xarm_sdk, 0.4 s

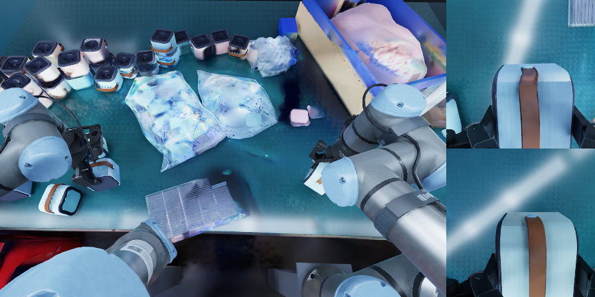R 325 -298 128, -9 7 -99, -57 -82 -1, 71. L 313 396 114, -7 -6 -100, -94 -32 9, 71. Camera 78 -3 766, 45 2 -89, 3 -100 -1
right.set_servo_cartesian([324.6, -297.5, 127.9, -179.5, 6.6, -34.7])
right.set_gripper_position(691)
left.set_servo_cartesian([312.8, 396.0, 113.6, 174.8, -2.0, -71.0])
left.set_gripper_position(690)

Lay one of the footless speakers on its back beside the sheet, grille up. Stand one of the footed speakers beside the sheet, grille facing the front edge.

right.set_servo_cartesian([361.4, -285.8, 255.7, -161.6, 36.7, -11.2])
right.set_gripper_position(433)
left.set_servo_cartesian([347.8, 348.8, 197.6, 144.0, -1.5, -53.1])
left.set_gripper_position(436)
